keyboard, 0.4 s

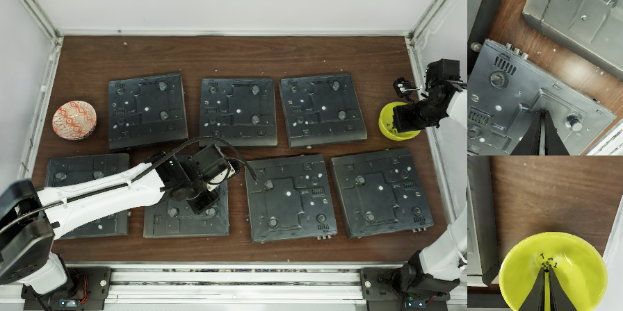R 454 821 412, -5 97 23, 99 1 16, 4. L -67 810 213, 20 97 13, 54 0 -84, 4. Camera 861, 0 93 36, 100 0 0

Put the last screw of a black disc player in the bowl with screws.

R> w1 z14 L> a1 r1 w1 z14
